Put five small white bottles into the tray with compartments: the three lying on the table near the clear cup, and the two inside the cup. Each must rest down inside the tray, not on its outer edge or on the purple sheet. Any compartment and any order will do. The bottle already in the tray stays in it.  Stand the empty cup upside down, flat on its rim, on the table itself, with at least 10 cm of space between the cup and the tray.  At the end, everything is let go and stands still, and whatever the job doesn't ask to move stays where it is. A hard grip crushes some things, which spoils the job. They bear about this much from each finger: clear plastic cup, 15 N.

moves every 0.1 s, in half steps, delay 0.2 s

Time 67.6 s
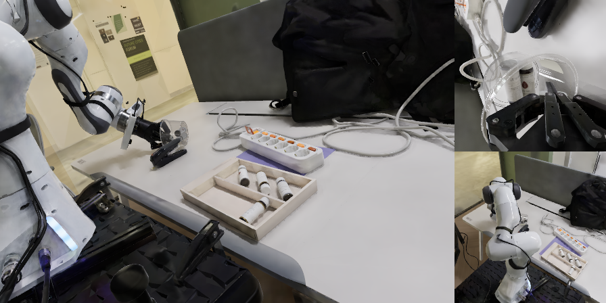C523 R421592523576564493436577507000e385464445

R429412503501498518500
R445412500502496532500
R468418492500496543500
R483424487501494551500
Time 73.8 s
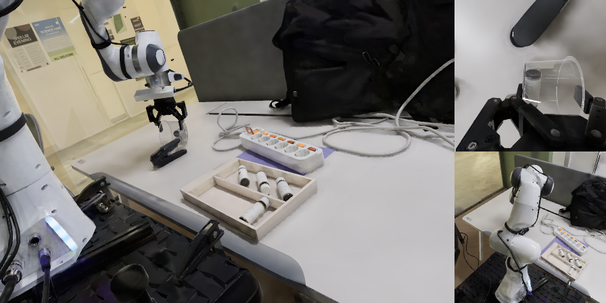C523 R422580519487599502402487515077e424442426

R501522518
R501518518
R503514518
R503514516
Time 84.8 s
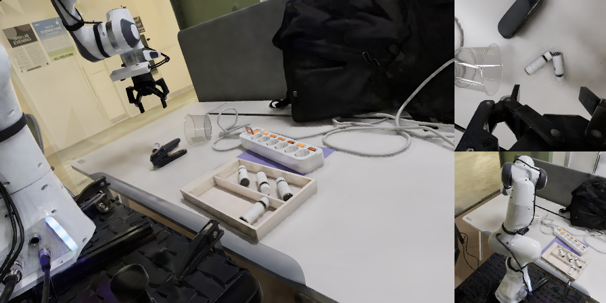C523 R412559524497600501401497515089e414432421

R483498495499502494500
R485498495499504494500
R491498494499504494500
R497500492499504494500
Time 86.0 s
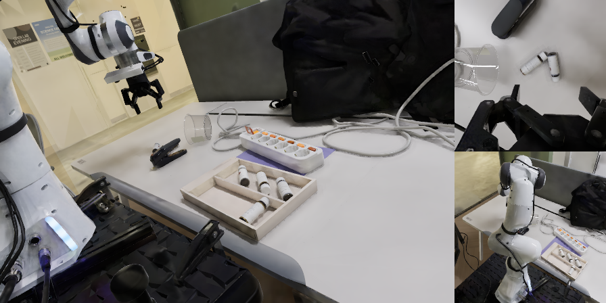C523 R408558524500600501401500516089e412431422

hold
hold
hold
hold
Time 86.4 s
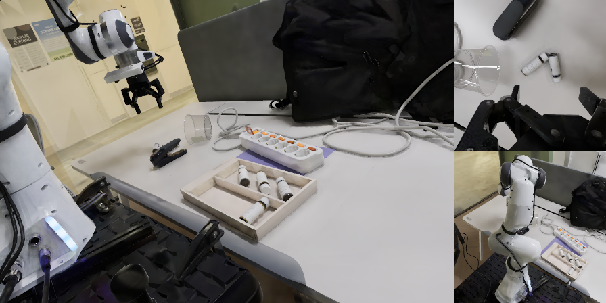C523 R409558523500600501401500516089e413431421

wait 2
R500506500500508500462
R502510500500516500462
R504518499500528500464
R508526501500538500474
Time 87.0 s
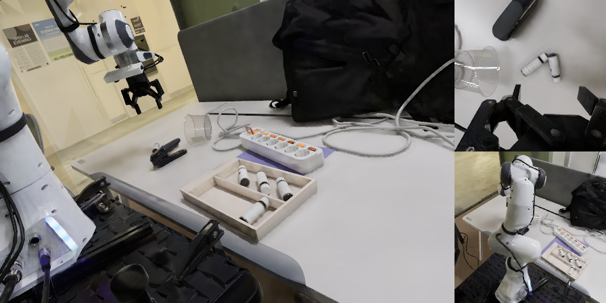C523 R408558523500600500402500519076e413431421

R511532502500546500483
R509538504500550500492
R505540507502550502500
R502544510503552504500
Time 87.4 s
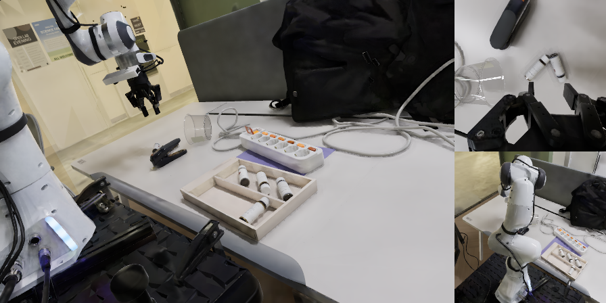C523 R410560521501600499408502539050e412431422

R502544512505552503500
R502544512505554503500
R502544512505554503500
R500544512505554503500
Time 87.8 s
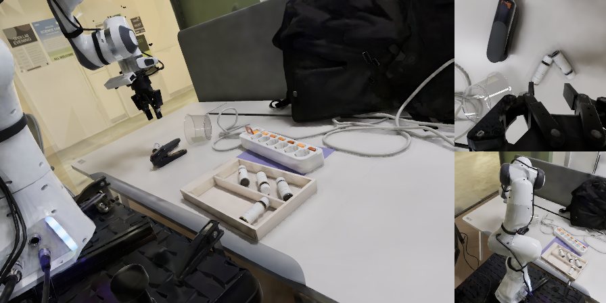C523 R411565521502600498421502561050e412433423

R500544512505552503500
R500544512505552503500
R500564512505538503500
R500586512505524503500
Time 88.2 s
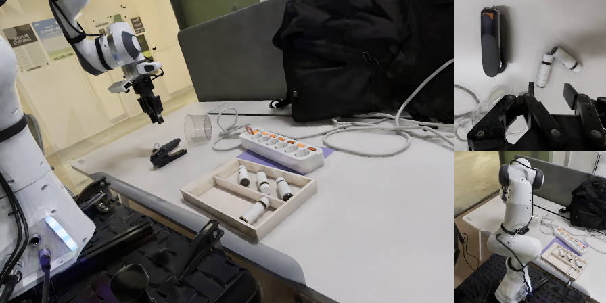C523 R412569521501600499440502580050e411435426

R498586513503512504500
R498598513503506504500
R499602518
R500592522
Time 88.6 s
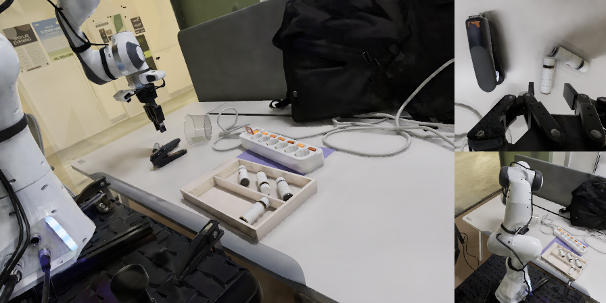C523 R412579520500600498447502585050e411439429

R502586524
R505580526
R507560525
R507542525
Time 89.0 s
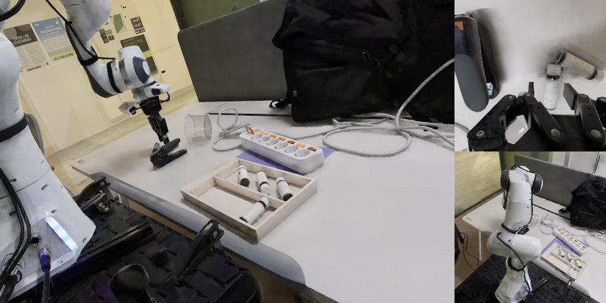C523 R411589519499600498448501585050e412445433

R506528523
R506520521505500495500
R505516517
R502512510
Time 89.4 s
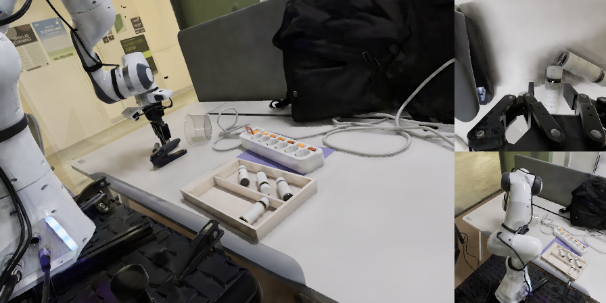C523 R412593521499600499448500585050e412448436

R501508504
hold
R504498497500500500460
R502498498500500500460
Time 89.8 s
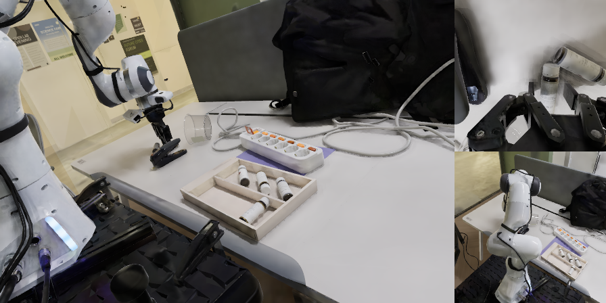C523 R412595523501600500448500585050e411450437

R500496498500500502460
R500496498500500502463
R499498496498500502472
R499498496498500502477
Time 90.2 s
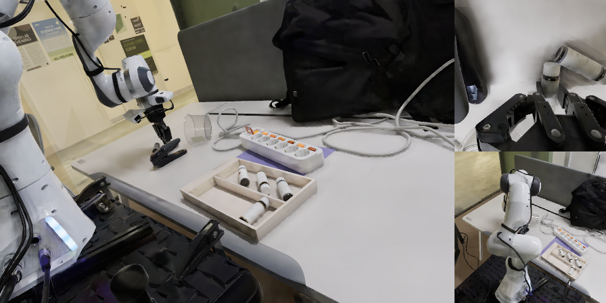C523 R412595523501600500448500585024e411450437

R499498496498500502477
R497498496498500502477
R497498496
R495498497
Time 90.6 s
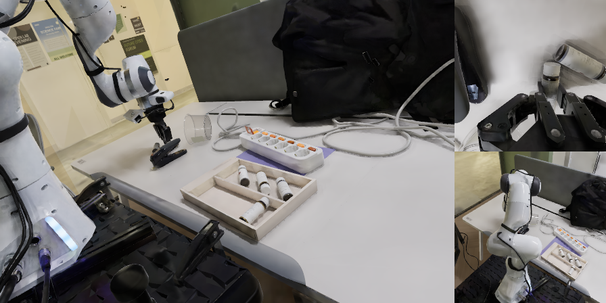C523 R413595523501600500448500586024e411450437

R495498497
R495498497
R497498496
R499498496
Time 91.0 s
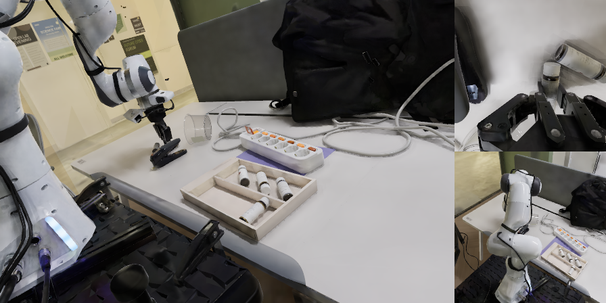C523 R412595523500600501448500586024e411450437

R500468498
R500436498
R500396500
R501366496
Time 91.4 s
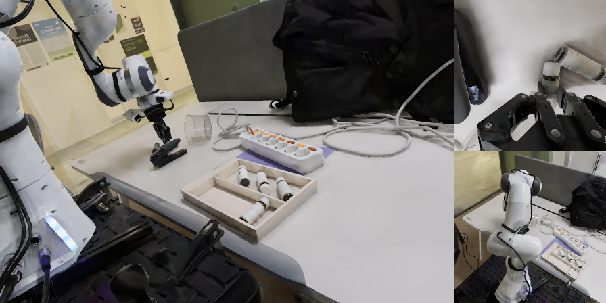C523 R412593523500600500448500586024e411448435

R500350490
R499346482
R498362478
R496380478
